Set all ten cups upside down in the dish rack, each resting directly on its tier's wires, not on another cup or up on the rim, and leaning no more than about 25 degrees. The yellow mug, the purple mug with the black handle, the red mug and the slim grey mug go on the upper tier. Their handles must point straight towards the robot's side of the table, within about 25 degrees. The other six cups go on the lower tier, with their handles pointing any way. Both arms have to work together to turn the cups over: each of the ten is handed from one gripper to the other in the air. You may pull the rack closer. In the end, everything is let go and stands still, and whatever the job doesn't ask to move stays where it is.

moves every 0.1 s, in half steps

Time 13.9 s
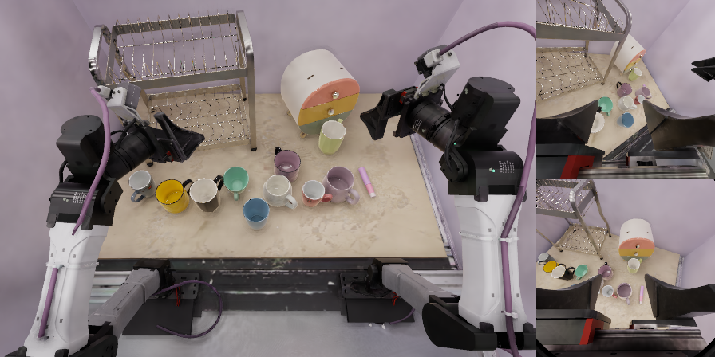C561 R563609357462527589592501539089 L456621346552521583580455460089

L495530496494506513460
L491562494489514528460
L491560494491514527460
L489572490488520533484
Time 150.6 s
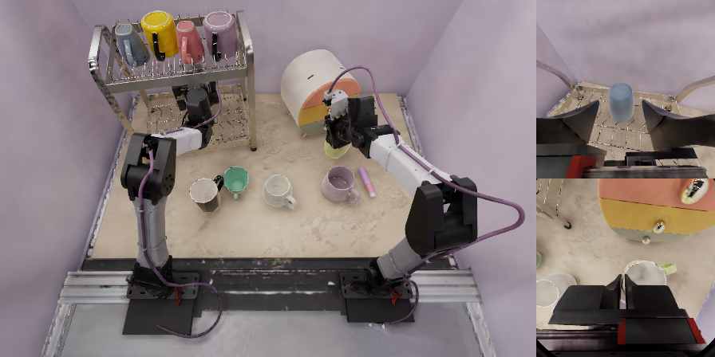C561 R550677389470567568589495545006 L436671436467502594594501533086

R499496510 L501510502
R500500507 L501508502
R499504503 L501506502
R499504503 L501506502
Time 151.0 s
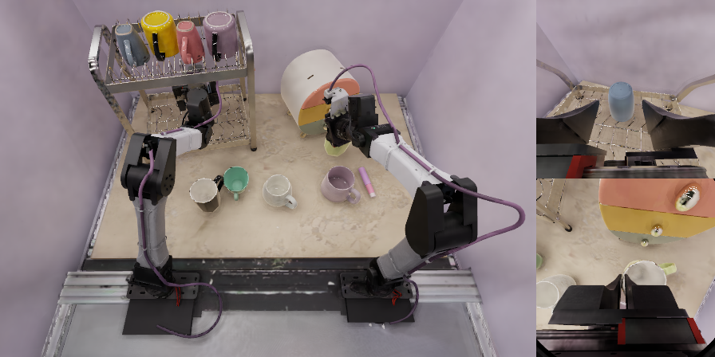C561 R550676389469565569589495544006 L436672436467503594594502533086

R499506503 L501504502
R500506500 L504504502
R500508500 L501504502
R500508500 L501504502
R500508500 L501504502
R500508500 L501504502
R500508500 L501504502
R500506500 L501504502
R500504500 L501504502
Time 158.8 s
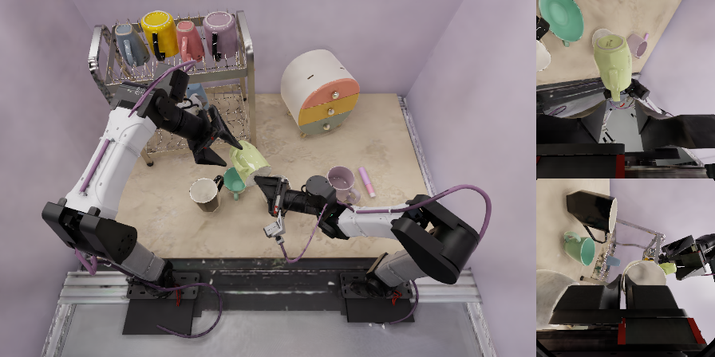C561 R492670342404515525481403483006 L479642345563576513568437538057

L509544506493492511500
L508538514499492510500
L509528518504494507500
L511530519506496506500
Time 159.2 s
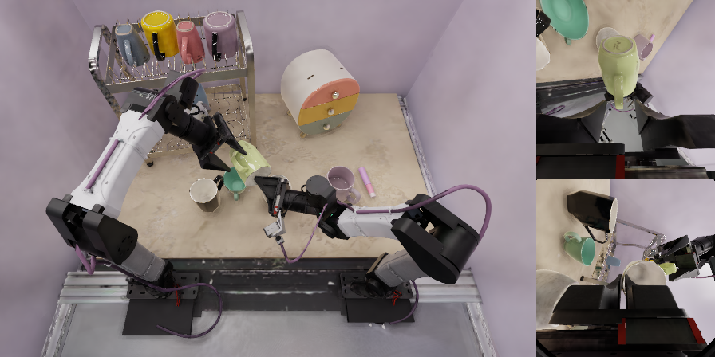C561 R492670342404515525480403483006 L481646345561578511568440542057

L512528516505496504500
L509522515505496504500
L509520515505496504500
L507518515506496506500
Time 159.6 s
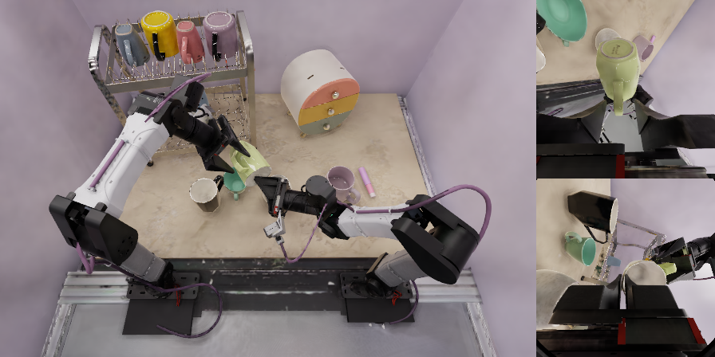C561 R492671342404515525480403484006 L483650346561578511568440542057

L508522514506496506500
L505518511506496506500
L500514512505496504500
L497508511505498504500
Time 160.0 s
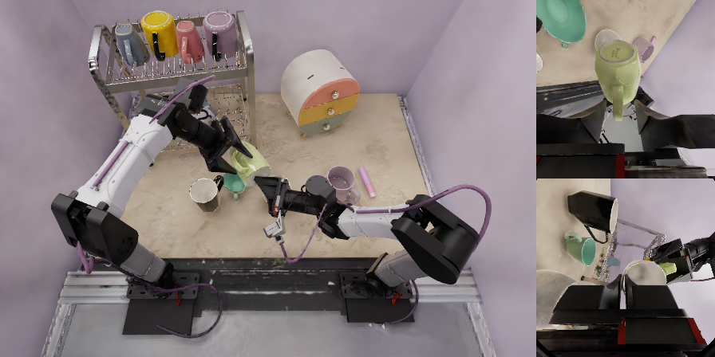C561 R492671342404515525480403484006 L484651346561578512568441542057

L497506511505498504500
L496506509505498504500
L496506509505498504500
L496506509505498504460
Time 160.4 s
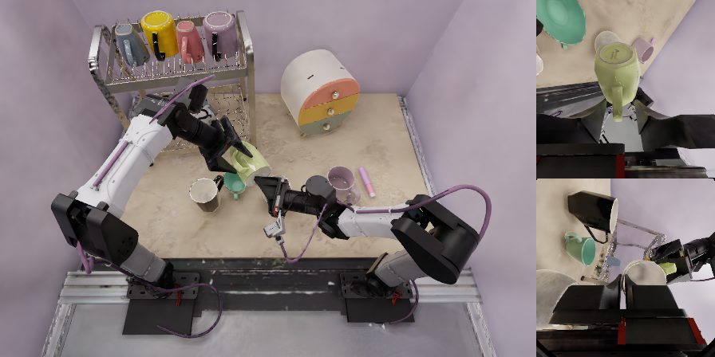C561 R492671342404515525480403484006 L484651347561578513568440542057

L497506507502498503460
L498504504502498503460
L500502500501500502482
L502500499500500500487
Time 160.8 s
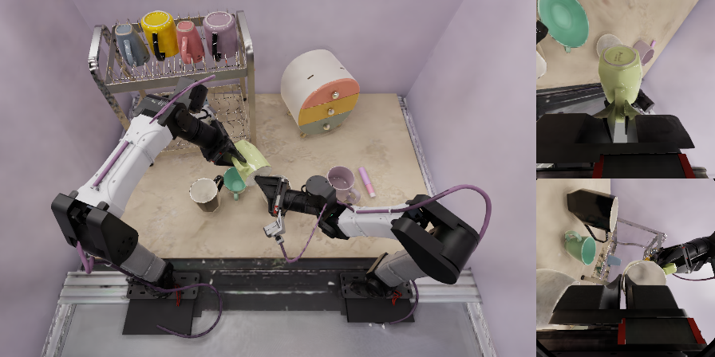C561 R493671343405515526480403484006 L484652347559579514569441542014

L500500500502500499487
L500500500500500500487
hold
R499496498
R499496498
R499496498
R499496498
R499496498
hold
hold
R499496498
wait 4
R499498498501500502528
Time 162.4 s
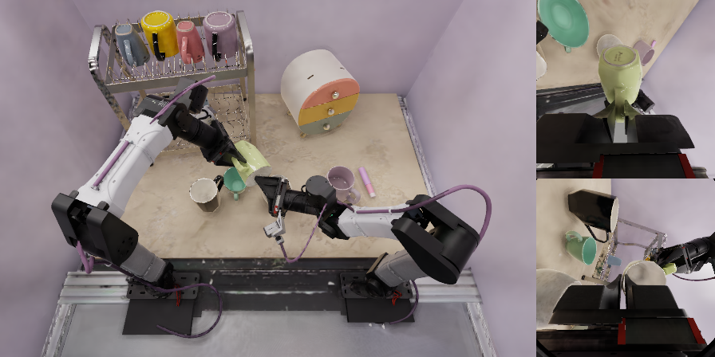C561 R493671342405516526480403484007 L484652347559579514569441542014

R499496498501500502528
R500498500500500500524
R502518503492504495500 L502496499
R502520503492504495500 L502496499
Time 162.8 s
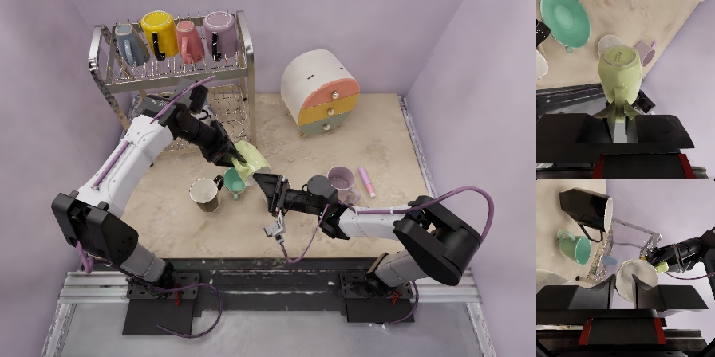C561 R492668342404512525483403481034 L483653347558580514569442543014

R502520503492504495500 L502496499
R502520503494504494500 L503496501
R512520488494502494500 L496492505
R521520473493502497500 L491488508
R536520448493502497500 L481488523
R549522430493502497500 L476488538
R539522448492504495500 L480492536
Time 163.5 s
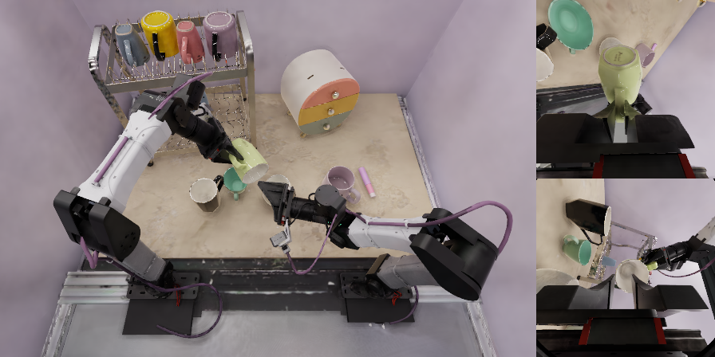C561 R497666334403510524485404478034 L481652350557581514569443544014

R533530466484508493500 L480494533510504496490
R528544481475514490500 L482492525514504496490
R525560487463518485500 L480490529525502494490
R522560494456520485500 L477492535532500495490
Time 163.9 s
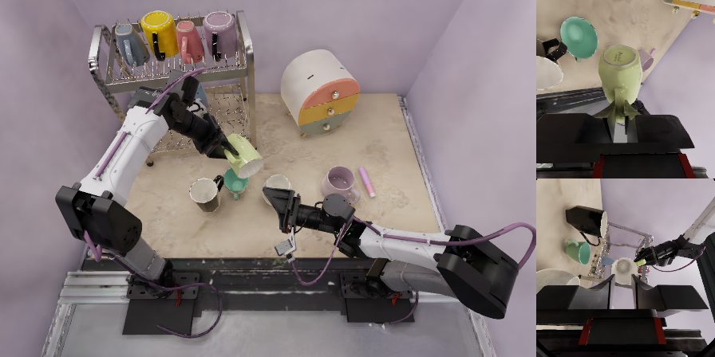C561 R499664329404509526486403483034 L478653354557581517569442543014

R515560509448526485500 L477494535542498496490
R509562523443528483500 L476492533550498498490
R501550532440532485500 L476486538557496498490
R496534540440534490500 L476480545564494498490
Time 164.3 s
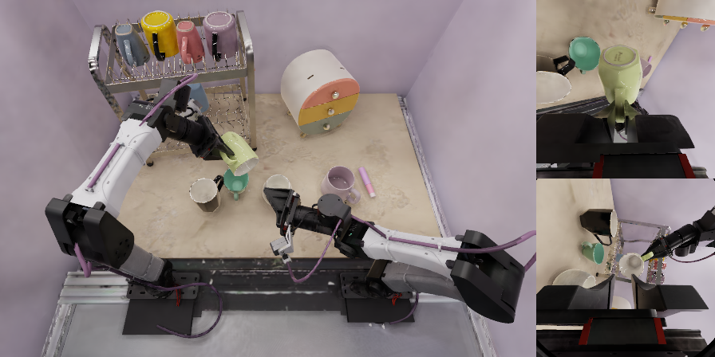C561 R499667330407519532482402505034 L474656356556577530568436536014

R493534542439534488500 L475482555570492499490
R492544545436534487500 L475482562573492500490
R490554546434536484500 L474478569575490501490
R490558546434536484500 L474472577578490501490
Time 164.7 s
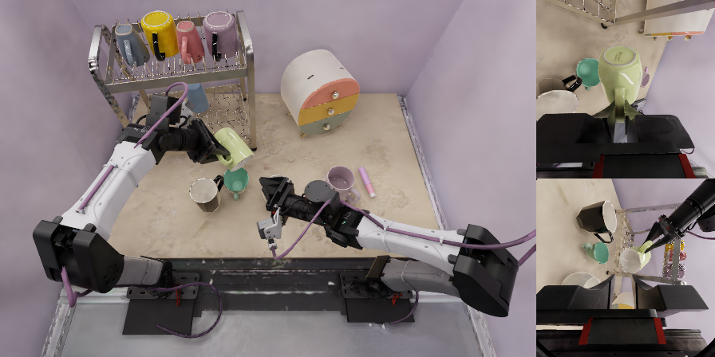C561 R496665337412528539483406531034 L471659359554569549568430524014

R492556545434538484500 L473468579581490502490
R491554543435538486500 L473462582584490503490
R494554544435538486500 L471456583586488503490
R496556543437538485500 L472450585588488505490
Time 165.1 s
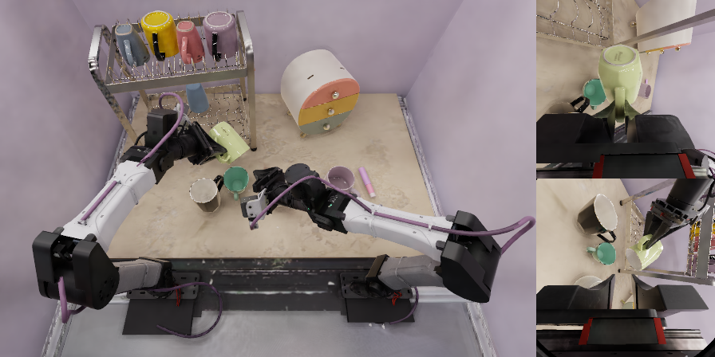C561 R491666343419541541487418555034 L467664366550556566568428509014

R498558543437538485500 L471444583588488505490
R501560544437540485500 L471438583589488507490
R504560542437542485500 L470434582589488507490
R505562539438542486500 L470430582588488510490
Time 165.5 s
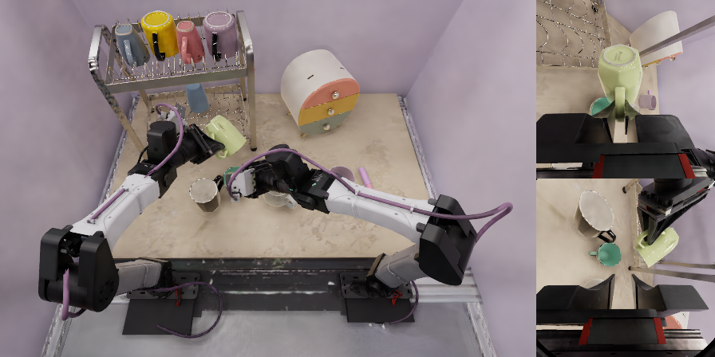C561 R487668349426553541495434575034 L464667373546539580571429494014

R507562535438542486500 L470434582584490512490
R511564533438542486500 L470442582579488515490
R512564530440542485500 L471452579573490516490
R512564528440542485500 L472456578570490518490
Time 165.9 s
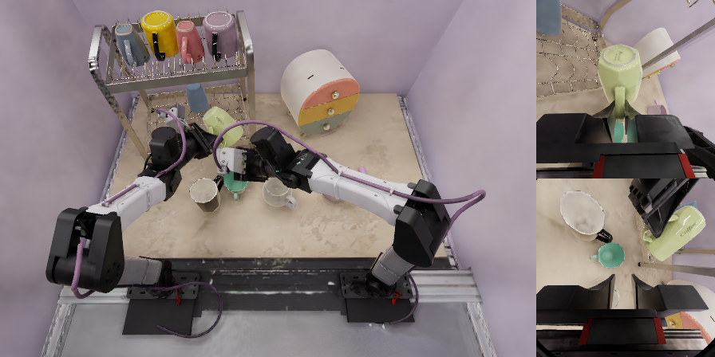C561 R485670356434564539508454588034 L462669382543524587575437480014

R512566523439542488500 L473458582565492521490
R515568521439542488500 L474464584561492526490
R518568517439542488500 L476470587554492528490
R516568511442540489500 L477470596551494530490
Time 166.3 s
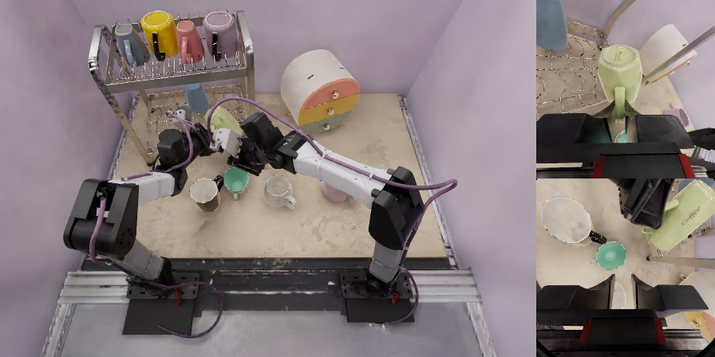C561 R483674361442573536524474593034 L461678390542521589581448474014

R517560501452532490500 L478446586550494524490
R518560498452530490500 L477436593550494524490
R518556498453528491500 L477448593543496525490
R515552505455528492500 L480452594541496524490
